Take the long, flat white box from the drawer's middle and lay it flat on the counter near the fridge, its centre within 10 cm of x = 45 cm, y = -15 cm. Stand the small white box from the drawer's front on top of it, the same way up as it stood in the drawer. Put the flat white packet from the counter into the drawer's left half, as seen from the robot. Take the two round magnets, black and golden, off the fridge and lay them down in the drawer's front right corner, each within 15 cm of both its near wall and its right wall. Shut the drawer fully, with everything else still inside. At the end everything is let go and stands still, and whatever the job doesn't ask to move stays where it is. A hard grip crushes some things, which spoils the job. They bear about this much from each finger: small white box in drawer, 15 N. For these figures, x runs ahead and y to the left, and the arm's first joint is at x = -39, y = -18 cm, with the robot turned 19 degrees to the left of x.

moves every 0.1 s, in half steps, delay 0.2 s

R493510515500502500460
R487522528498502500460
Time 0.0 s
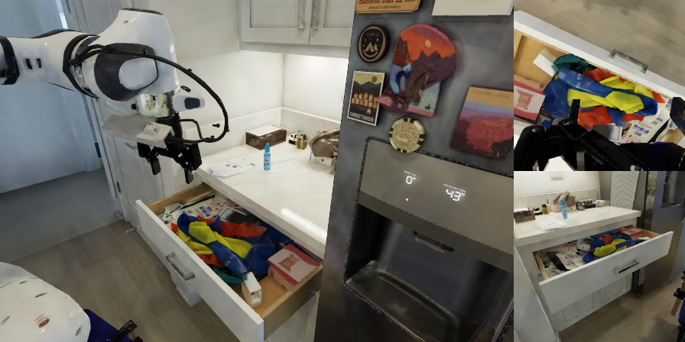C527 R452582399499599514407494536087e395525285

R470550568498506500460
R453574604496508501460
R439594629496510501460
R434604643493512503460
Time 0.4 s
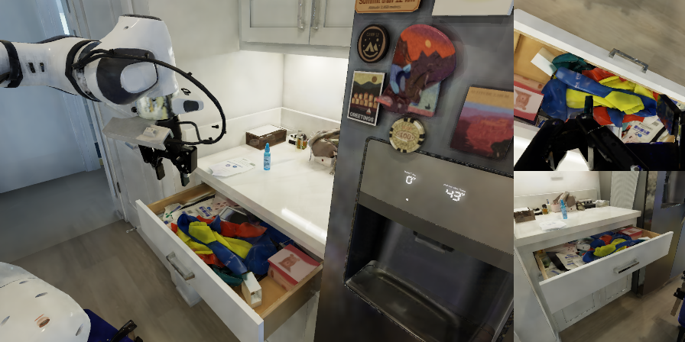C527 R449587405500599513407495537055e396523289

R436608647493514503460
R435606649493514503463
R437602653495514505472
R436598657495514505482
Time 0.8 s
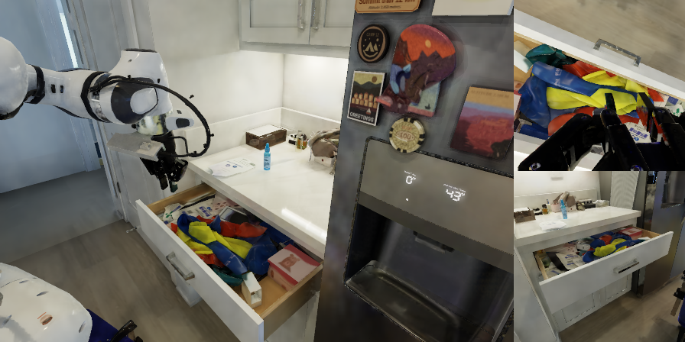C527 R439603424502599510409497541018e401517305

R436598659495514505491
R437598662493514505500
R441600662491514503500
R443602665492514501500
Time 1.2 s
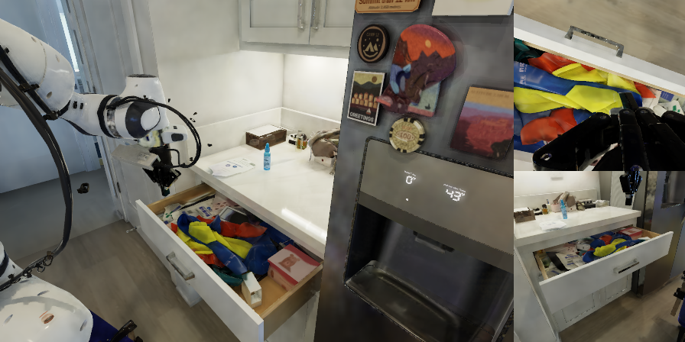C527 R429619444500600508411496546000e408516327

R442604667494512501500
R440604668494512501500
R440606668494514501500
R440606668494514499500
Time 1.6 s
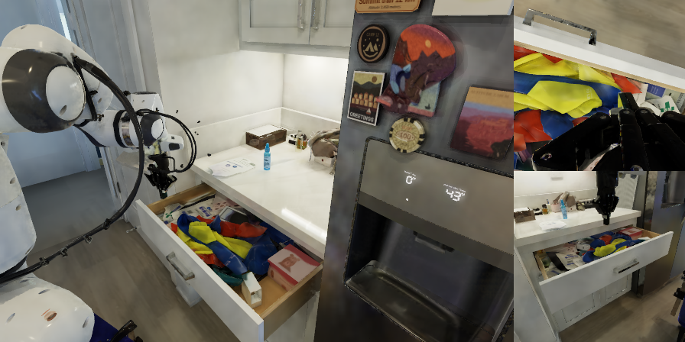C527 R420634464500600504414498551000e415522351

R443606663494514499500
R447608653494512499500
R462608625494510497500
R473606599494510497500
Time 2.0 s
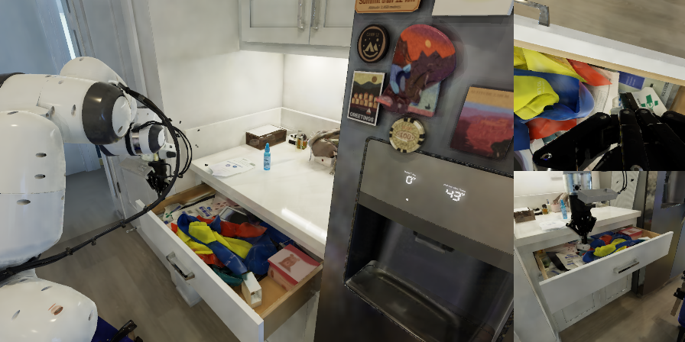C527 R409650485499600502417498555000e418535373

R486604569495508495500
R491602549495506495500
R495590538497504495500
R496582534
